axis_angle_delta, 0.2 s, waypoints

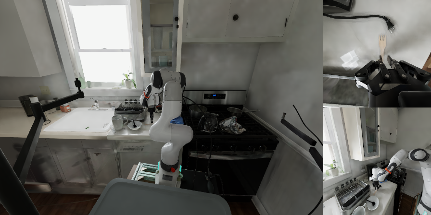R 509 252 38, 1 -1 -100, -96 -27 -1, 26. Camera -655 -66 705, 90 17 -39, 18 -98 0

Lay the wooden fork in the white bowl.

position: 0.3 0.5 -2.0; rotation: 0.35 0.35 0.87 1.3; gripper: 2.7
